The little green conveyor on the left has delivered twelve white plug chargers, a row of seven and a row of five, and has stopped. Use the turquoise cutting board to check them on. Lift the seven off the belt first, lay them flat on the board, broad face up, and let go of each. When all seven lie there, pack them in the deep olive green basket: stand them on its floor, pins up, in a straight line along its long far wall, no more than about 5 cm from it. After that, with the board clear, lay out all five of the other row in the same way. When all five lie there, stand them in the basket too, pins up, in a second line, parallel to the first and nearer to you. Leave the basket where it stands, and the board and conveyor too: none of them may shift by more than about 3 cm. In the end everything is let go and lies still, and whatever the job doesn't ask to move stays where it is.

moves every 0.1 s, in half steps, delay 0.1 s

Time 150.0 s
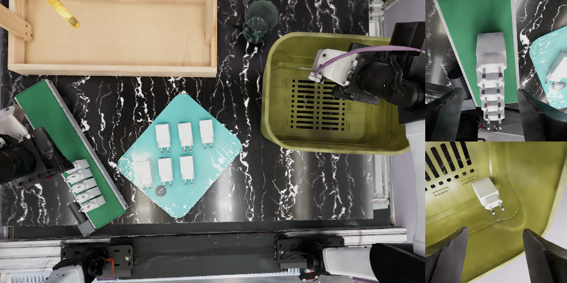C588 R588645294510588546515453587056 L415653235504600509592493539056

R430438497538520516500
R416432490543520517500
R427428496540516516500
R429428493542518515500
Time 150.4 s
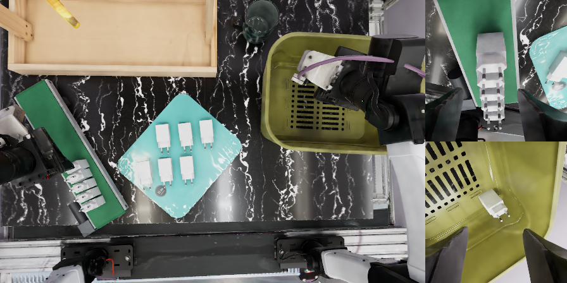C588 R577642291509584554523446581056 L415653235504600509592493539056

R429432493543520517500
R417438484543520519500
R428440489539516518500
R428438489542516522500
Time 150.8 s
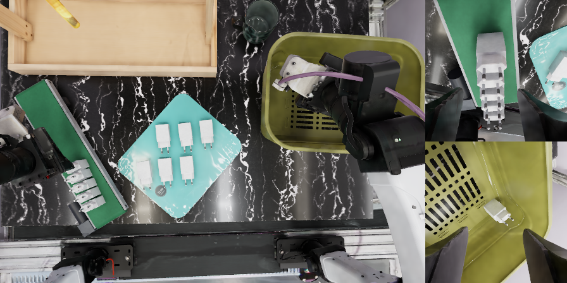C588 R565638287508578563529438573056 L415653235504600509592493539056

R432438488544518523500
R422442480544520525500
R431444486540516522500
R428442487541516526500
